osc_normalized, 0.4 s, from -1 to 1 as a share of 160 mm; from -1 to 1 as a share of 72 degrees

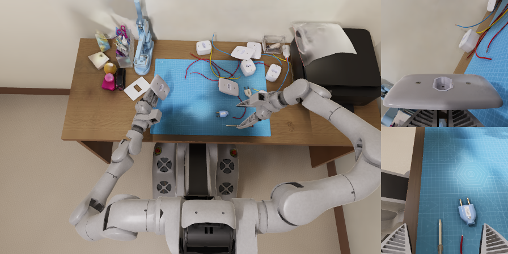R 452 -192 113, 2 56 -83, 100 -3 0, 99. L 612 212 89, 96 -27 -11, -24 -48 -84, 12. Camera -15 55 1252, 34 -1 -94, 1 -100 2

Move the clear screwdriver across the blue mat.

[-0.051, -0.122, -0.147, -0.006, 0.002, 0.009, -0.66, 0.006, 0.023, 0.008, 0.034, -0.024, -0.001, 1.00]
